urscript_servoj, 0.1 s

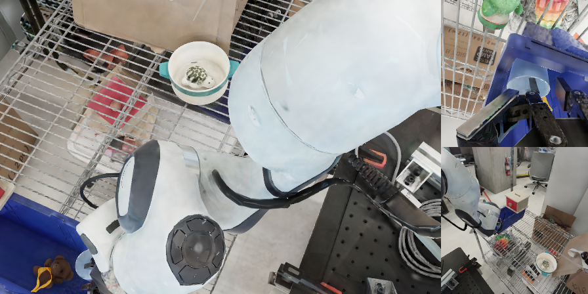R joints 16 45 2 -103 -101 177 91, 628 293 76, 52 14 -84, -42 90 -10, 27. Camera 371 351 848, 20 -41 -89, -90 -45 0
servoj([0.2878, 0.7905, 0.0393, -1.8037, -1.7606, 3.0897, 1.5911])
rq_move(177)

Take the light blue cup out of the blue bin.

servoj([0.2885, 0.8099, 0.0341, -1.7821, -1.7692, 3.1102, 1.5956])
rq_move(174)
